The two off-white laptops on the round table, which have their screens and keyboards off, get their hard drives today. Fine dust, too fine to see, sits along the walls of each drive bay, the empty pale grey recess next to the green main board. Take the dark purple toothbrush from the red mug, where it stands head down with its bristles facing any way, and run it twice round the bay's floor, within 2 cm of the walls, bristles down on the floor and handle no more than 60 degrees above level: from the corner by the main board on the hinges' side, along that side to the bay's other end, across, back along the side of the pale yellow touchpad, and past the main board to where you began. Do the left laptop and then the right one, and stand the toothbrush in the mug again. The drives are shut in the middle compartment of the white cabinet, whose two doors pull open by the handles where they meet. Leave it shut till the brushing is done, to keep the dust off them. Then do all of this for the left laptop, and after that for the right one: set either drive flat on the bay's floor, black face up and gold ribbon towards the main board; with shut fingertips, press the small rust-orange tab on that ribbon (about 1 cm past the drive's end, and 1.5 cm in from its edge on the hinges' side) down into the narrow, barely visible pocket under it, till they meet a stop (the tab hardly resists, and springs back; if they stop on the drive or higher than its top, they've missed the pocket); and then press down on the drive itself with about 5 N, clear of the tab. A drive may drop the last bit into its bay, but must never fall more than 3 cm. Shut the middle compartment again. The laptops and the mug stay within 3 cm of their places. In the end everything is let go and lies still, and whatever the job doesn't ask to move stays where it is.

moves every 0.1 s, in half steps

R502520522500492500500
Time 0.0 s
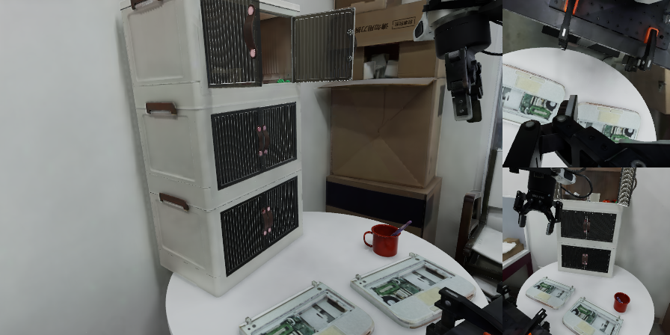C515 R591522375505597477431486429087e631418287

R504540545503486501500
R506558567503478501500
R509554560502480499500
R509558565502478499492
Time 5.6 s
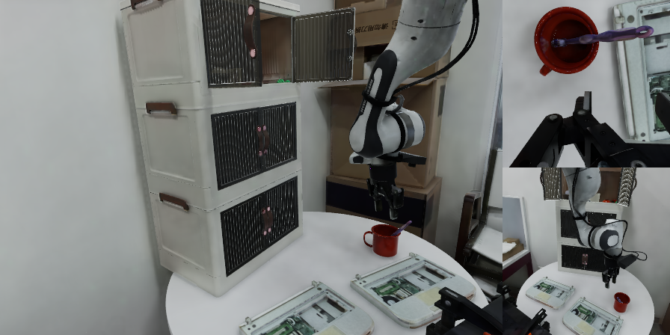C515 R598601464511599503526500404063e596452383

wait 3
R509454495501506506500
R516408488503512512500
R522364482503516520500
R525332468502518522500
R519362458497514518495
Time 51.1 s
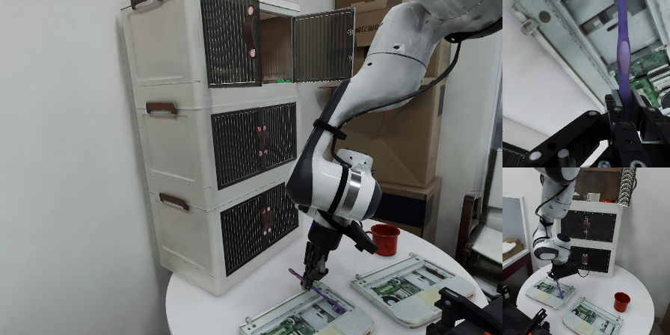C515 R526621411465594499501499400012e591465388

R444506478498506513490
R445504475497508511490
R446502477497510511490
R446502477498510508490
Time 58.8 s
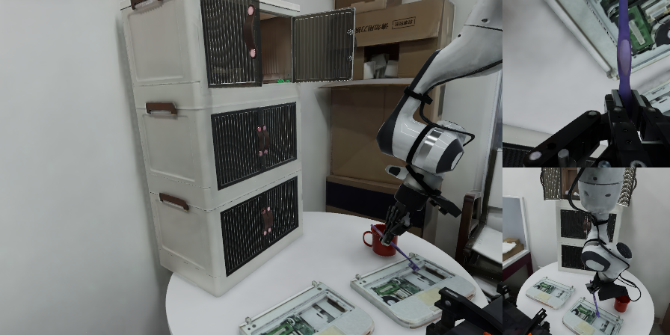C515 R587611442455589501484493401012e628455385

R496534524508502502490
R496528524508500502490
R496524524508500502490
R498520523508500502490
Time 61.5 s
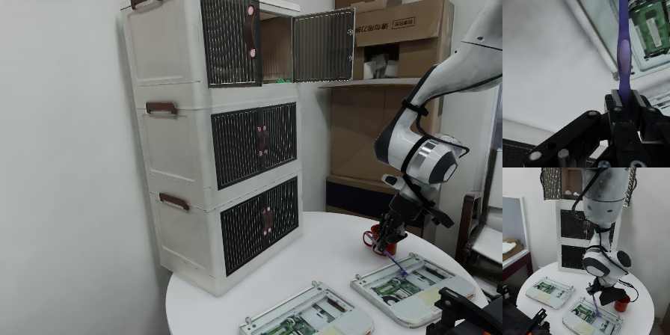C515 R583618443450586501494498400012e630463388

R510526513498494508490
R539526521498494504490
R551522525
R554518526497494502490
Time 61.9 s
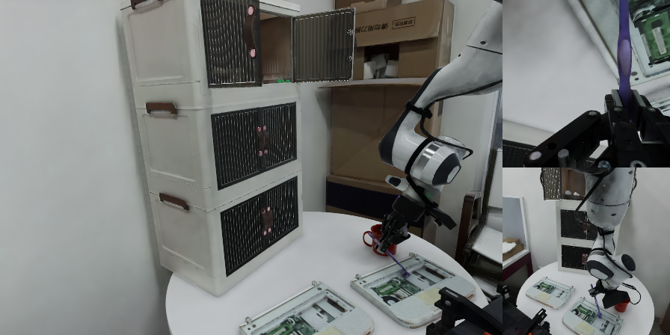C515 R587619446448586501494498400012e632465388

R551518522497494502490
R546516521497494502490
R542516519497494502490
R540518520497494502490
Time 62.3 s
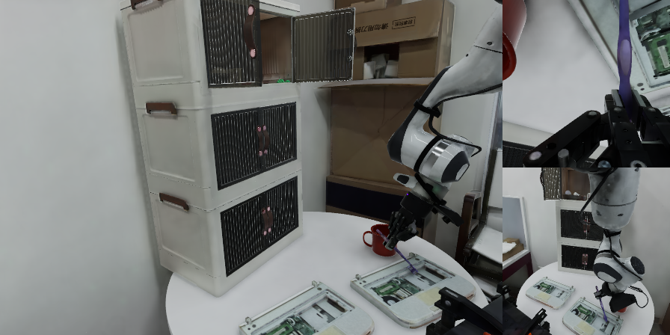C515 R594618449448586501494498400012e634466388

R540518520497494502490
R542518519497494502490
R549518522497494502490
R554518526497494502490
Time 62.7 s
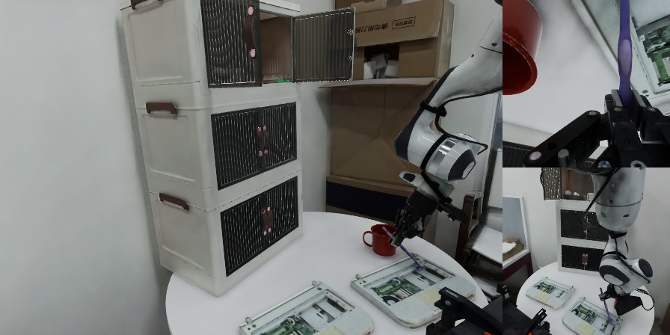C515 R600618452448585502494498400012e635467388

R548518520497494502490
R539518514497494502490
R514508477497496502490
R498500447497498502490
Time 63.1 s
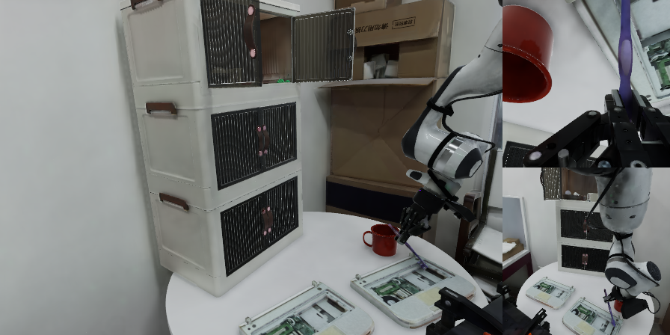C515 R604618454447585502494498400012e638467387

R491496435
R502496435
R517498440
R527498448
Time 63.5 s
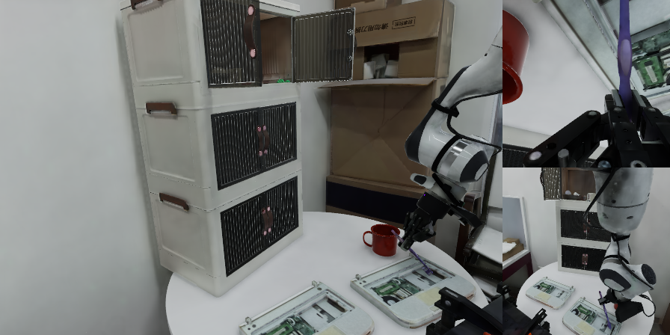C515 R604619446446584501494497400012e640466386

R527498453
R528496450
R526494444
R523496453
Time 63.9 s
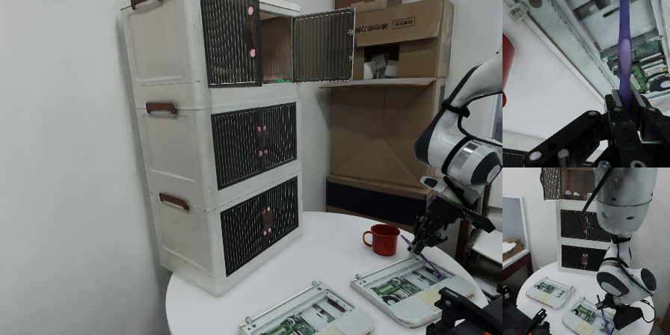C515 R608619440446584501494497400012e643464384

R518498465
R489502490500500504490
R464510506499500510490
R451510493499500510490
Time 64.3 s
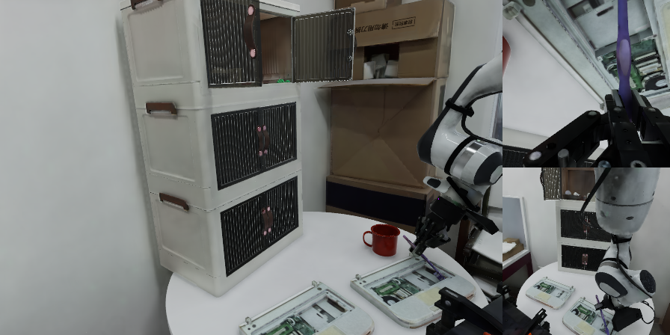C515 R606619439444583501494498400012e644464383

R445510480499500510490
R451510474498500508490
R459510471500500507490
R461510475499500506490
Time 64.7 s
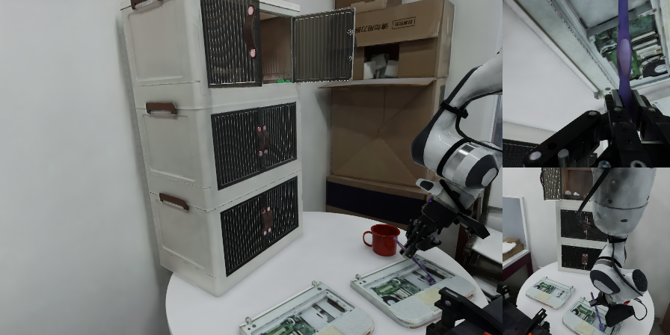C515 R599619436441581501495497400012e644464383

R462510477
R460510478500500504490e516516499
R462510481e518518498
R469510484501500506490
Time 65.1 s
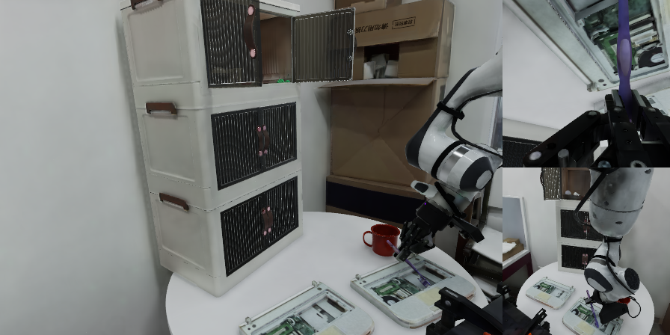C515 R593618433440580501495497400012e645465383

R477510486
R483510487
R484510489
R479510489
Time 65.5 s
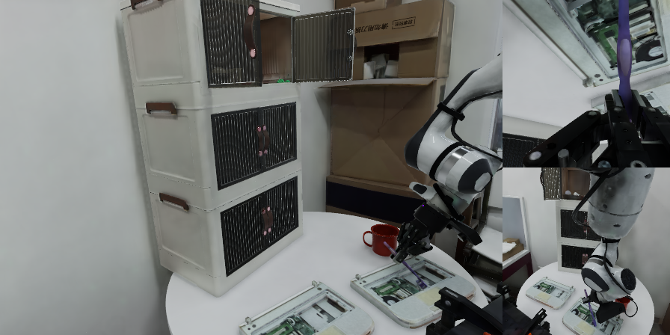C515 R591618432439579501495497400012e646465382

R483510492
R490510499500498504490
R499510506
R501510506
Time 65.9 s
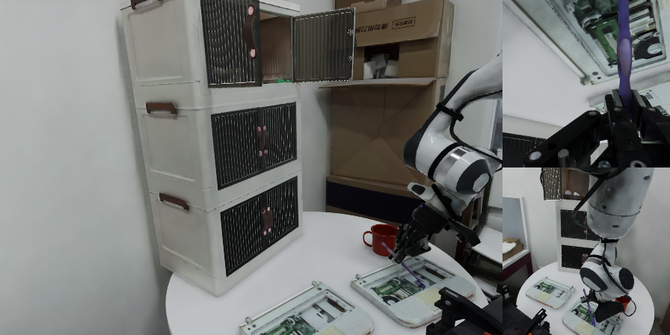C515 R590618431439579501495497400012e646466383

R501510506
R499510506
R496510505
R496510505
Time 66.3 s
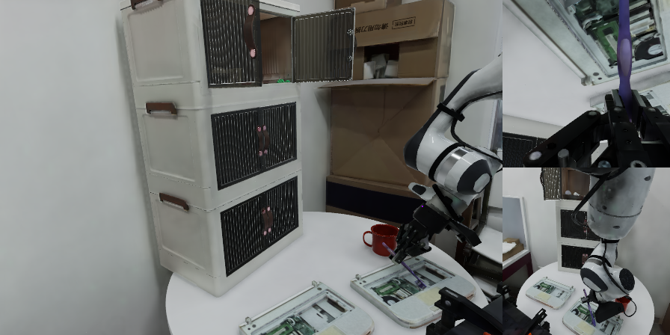C515 R590619431439579501495497400012e647466382

R498508504
R499508503
R501506502
R504504502
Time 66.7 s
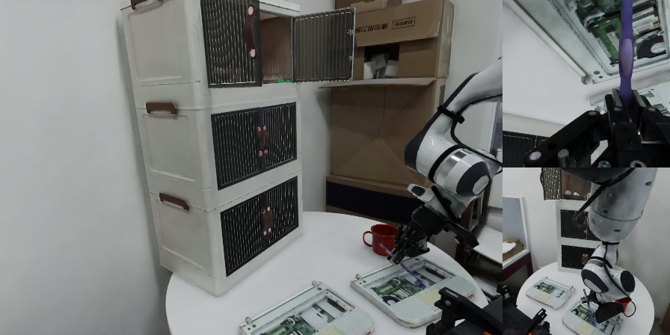C515 R589619432437578501496497400012e647468383

R506502501
R507502500
R506500499
R502500496
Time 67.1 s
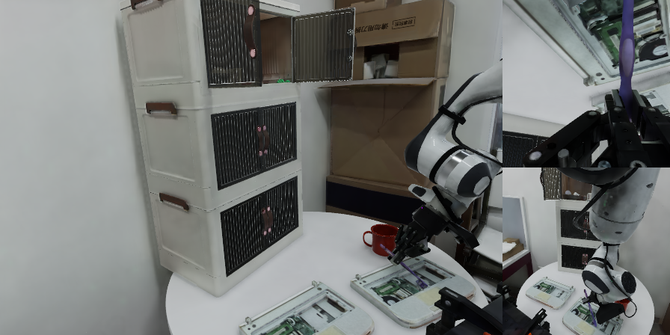C515 R590620432437578501495498400012e648468383

R500498496
R500498496
R500498496
R500498496
R484500501501498509490
R469502507502498518490
R469504526498500515490
R473506547496502512490
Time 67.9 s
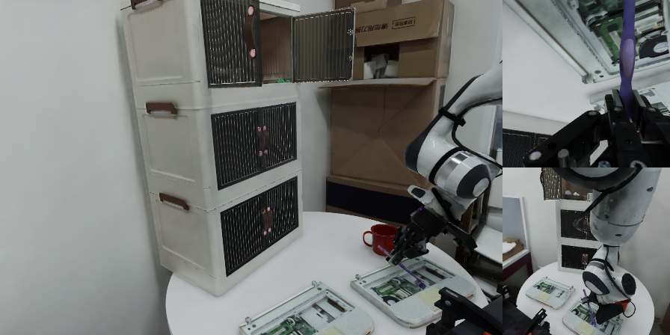C515 R588620433435576500497497400012e648470383

R476504560496502509490
R475504565497502507490
R471504560497500507490
R469504557496500505490
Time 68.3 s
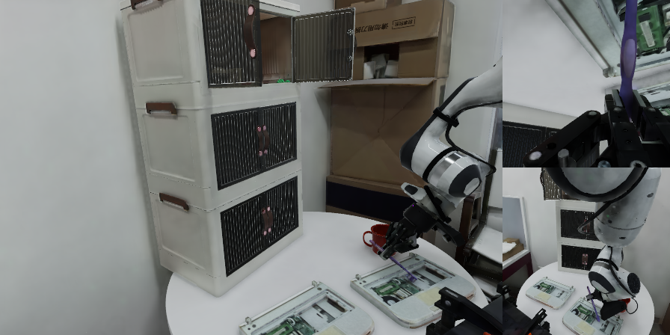C515 R585620441432574501497498400012e647473385

R475502539496500505490
R481500523496500505490
R507502519497502507490
R533504522495502508490
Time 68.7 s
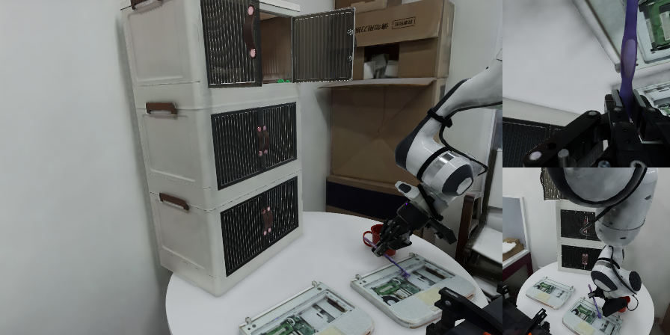C515 R583620444432573500498498400012e645474386

R545504526495504508490
R550502528494504506490
R545500526494504506490
R538500523496504505490
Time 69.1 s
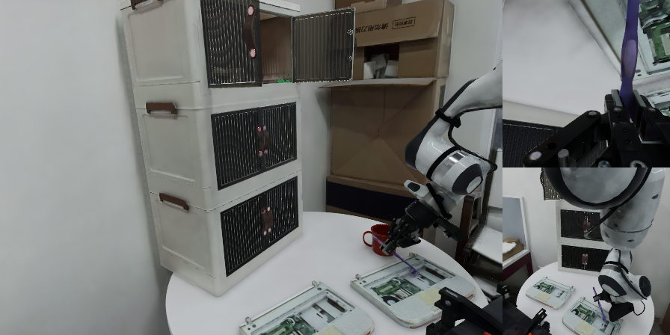C515 R591621447431572500497498400012e647475386

R535498526497504507490
R534498524497502507490
R535498526495502508490
R536498525494502506490
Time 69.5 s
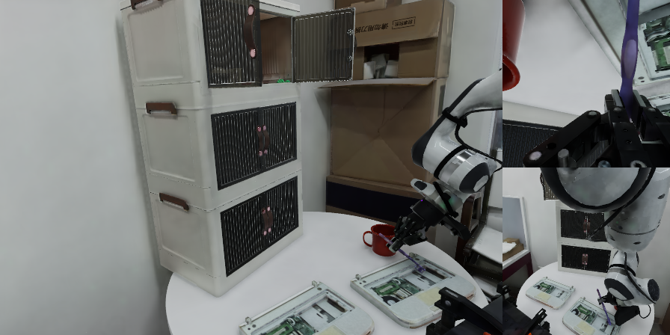C515 R597621450431572501497498400012e648476385

R540498530496504505490
R543498532496504505490
R536496527497502507490
R529496520497502507490
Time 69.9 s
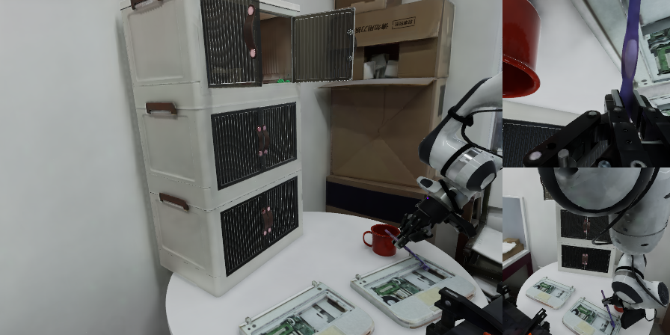C515 R601620453429571500497497400012e649477385

R517492489
R504486460501502502490
R499486449
R509488443
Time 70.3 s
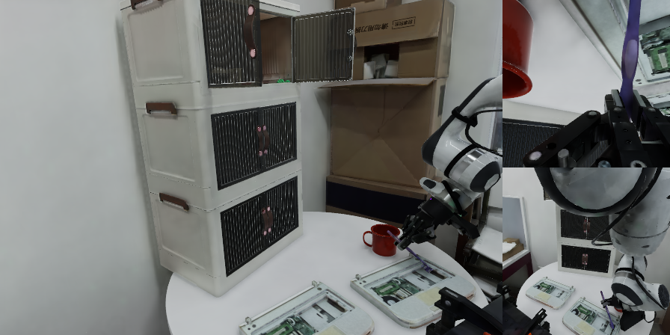C515 R602620449429570500497497400012e651477384

R518486449
R522484456
R521482459502504503490
R522480456
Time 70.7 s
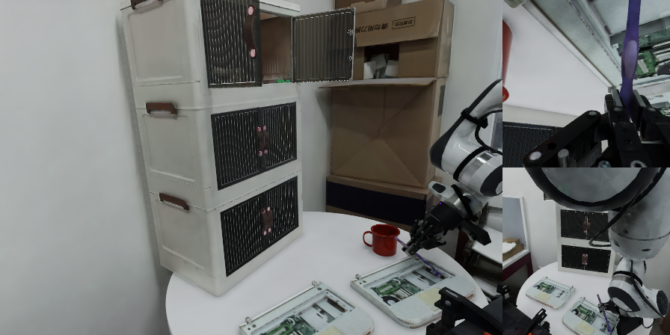C515 R605621443428570499497496400012e654475381

R524480452
R521482461
R518484472503506501490
R491490494503508505490
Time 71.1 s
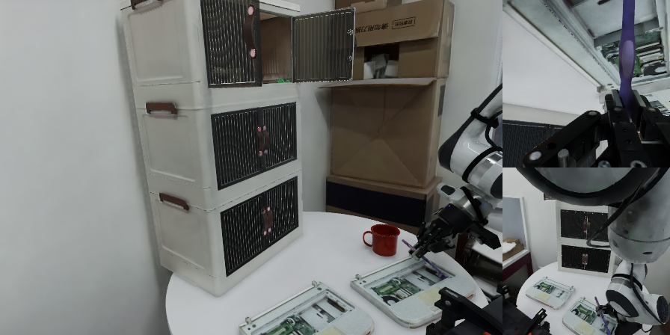C515 R607620439427569500498497400012e657474379

R464496510505508511490
R452494499503508512490
R443492488501508513490
R445492483502506511490
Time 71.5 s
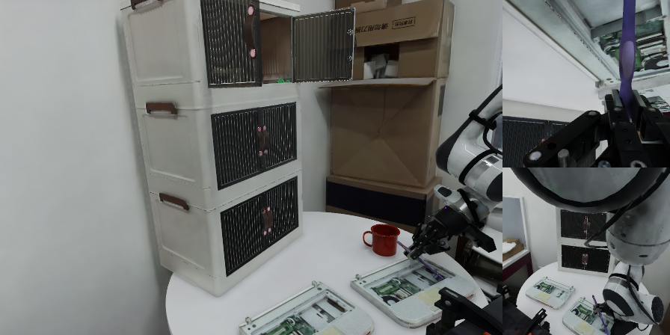C515 R602620437425567500497497400012e657475379

R449492482502506511490
R451490486503506508490e524508485
R452490487503508508490e526510484
R452490487503508508490
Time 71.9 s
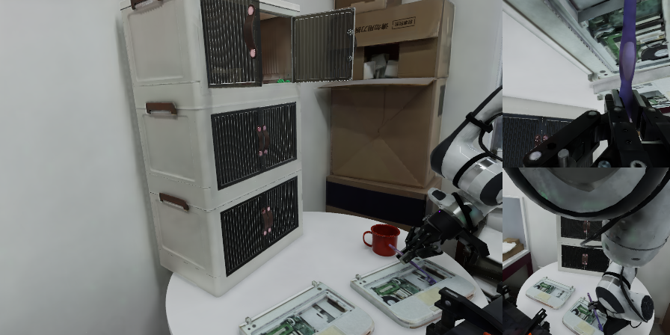C515 R595620434424565500497497400012e658476379

R456490485503506508490
R456492485503504508490
R457492487503504508490
R464490494502504511490
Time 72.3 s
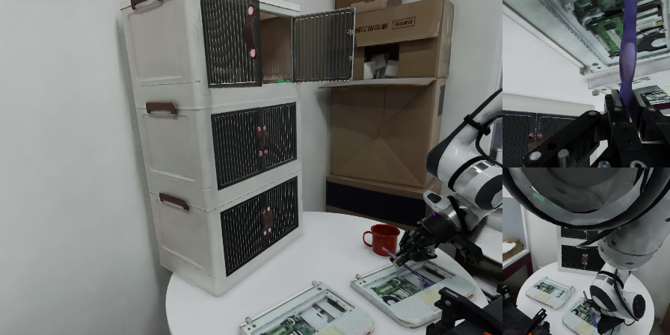C515 R590620431422563500497496400012e659477378

R472488503503504512490
R475492536500506512490
R476496567500506512490
R478496568499506510490e498536508
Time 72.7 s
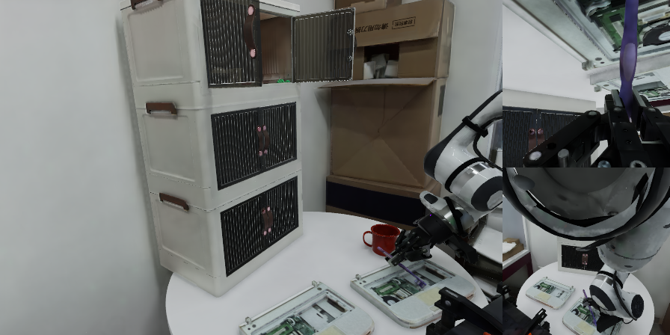C515 R587620434421561501497497400012e659479379

R474498568498506508490e491538512
R468498562498504508490
R466498559498502508490
R466496559497500507490
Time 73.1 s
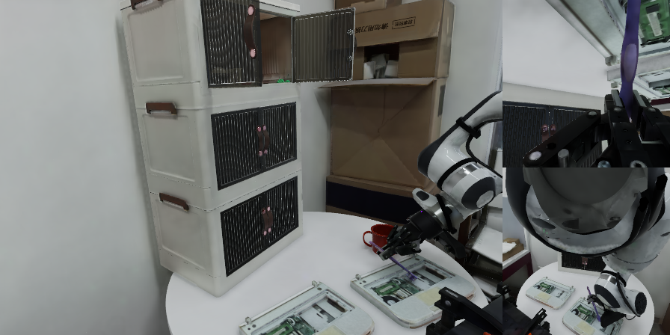C515 R585620441420559502495498400012e658483380

R471494544497500507490
R476492529497500507490
R487492513497500507490
R494492501497500507490
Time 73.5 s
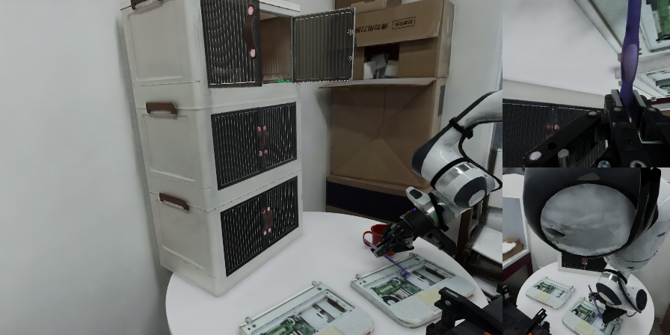C515 R582620444419559502496498400012e656484382

R503458498497502507490
R513422494499502506490
R513422494
R511430491
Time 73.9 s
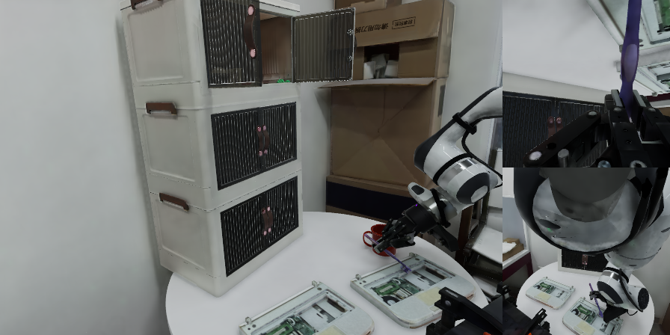C515 R583616445419558503496499400012e657482380

R506448487
R499464487495500503490
R496476490
R496486498
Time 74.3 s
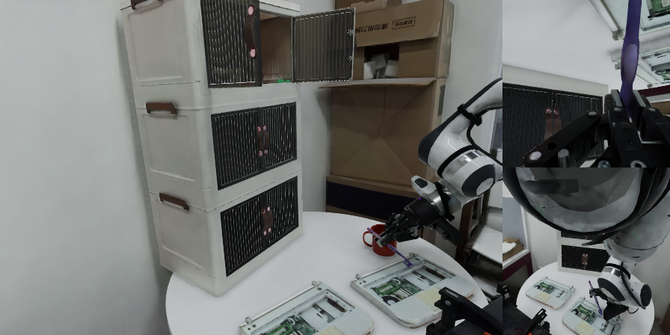C515 R584611443418558502496497400012e658477379

R498494501
R499498506
R500500504
R500502504
R500502504
R499502506
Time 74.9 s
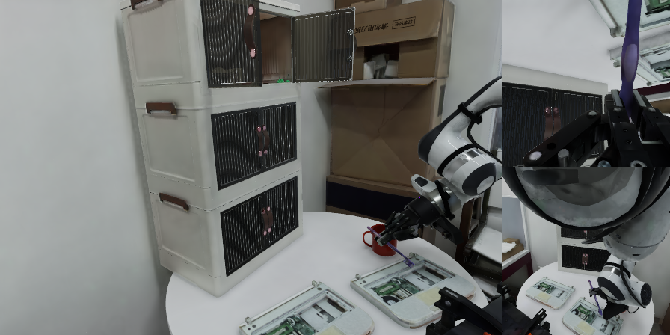C515 R584610443418557501496497400012e658477379

R499502506
R499502506
R499502506
R499502506
R500502504
R493466535497502499490
R489432566492504498490
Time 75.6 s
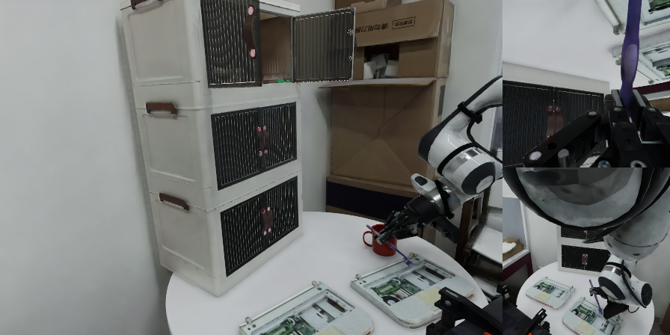C515 R583608445417556502495496400012e658476379

R486402596488506496490
R489386608483506492490
R496390618485512491490
R503400623486516492490
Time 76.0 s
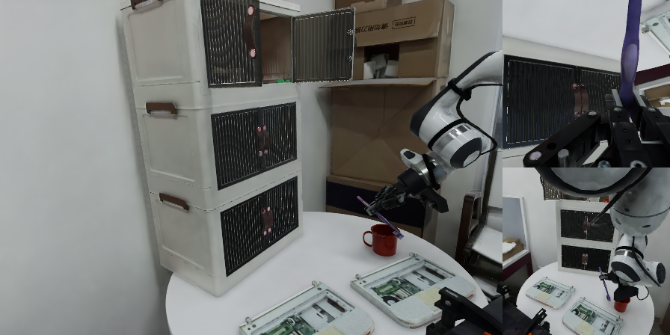C515 R582592461418557503490491401012e653470380

R513438616494524501490
R523474601500526507490
R526504583502526511490
R521522560502520511490
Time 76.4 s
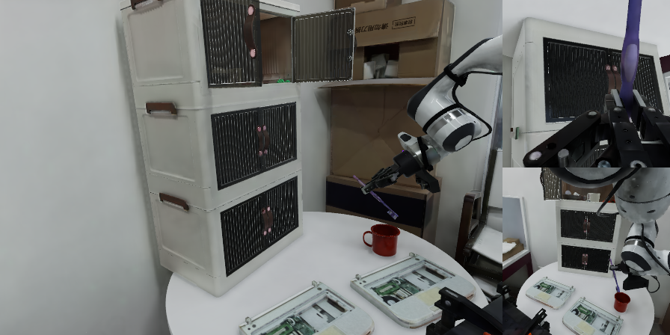C515 R584584476417555512479490403012e650469382

R515530554505518511490
R510530550507516512490
R506528548511516510490
R507526545512514509490
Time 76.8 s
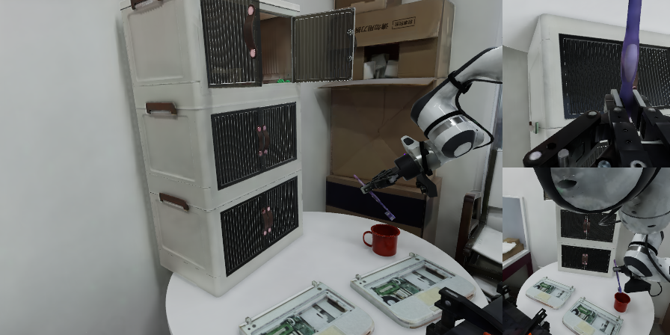C515 R586586482415550519473491404012e652474382

R506524541510514505490
R506524536509512504490
R507522534509512504490
R506522532509510504490
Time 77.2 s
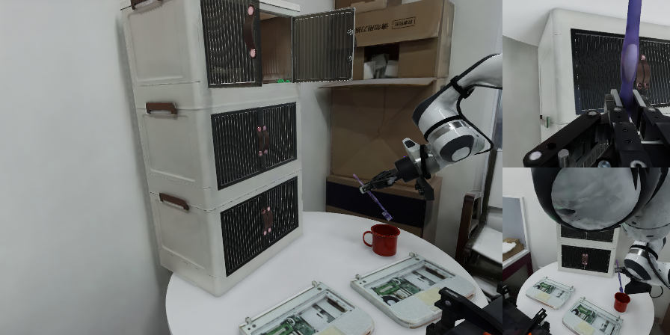C515 R586586485415546524469492405012e653478383

R507522531509510504490
R508522524507508503490
R507522519504506500490
R504520514504506500490
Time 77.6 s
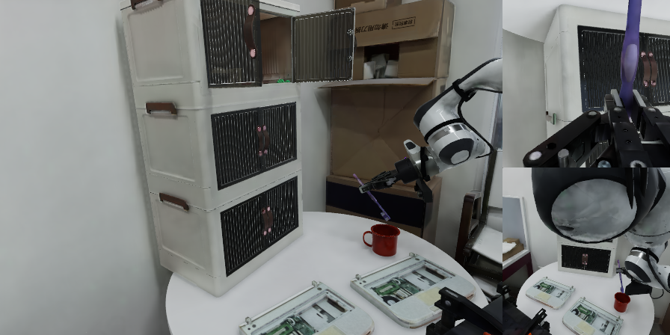C515 R586587488414544526468493406012e654481383

R503518512503504498490
R504516510503504498490
R504518510503504498490
R503516505
